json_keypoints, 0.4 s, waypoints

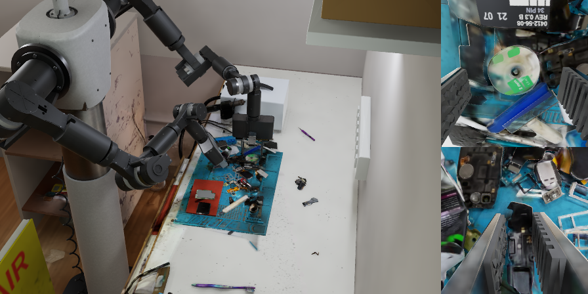R 454 138 29, 45 26 -85, 49 -87 0, 17. L 549 212 44, 0 -1 -100, -100 -9 0, 63. Camera 785 -1495 1327, -16 79 -59, 98 20 0
{"right": {"points": [399.9, 107.5, 132.0, 445.0, 154.6, 29.5, 463.3, 122.2, 29.5]}, "left": {"points": [548.3, 213.2, 164.5, 507.5, 208.7, 44.4, 589.7, 216.2, 44.6]}}

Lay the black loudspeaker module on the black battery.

{"right": {"points": [398.7, 106.6, 155.0, 445.7, 153.1, 53.5, 462.5, 123.7, 53.5]}, "left": {"points": [548.4, 213.0, 163.6, 508.0, 208.6, 43.5, 589.6, 216.0, 43.7]}}
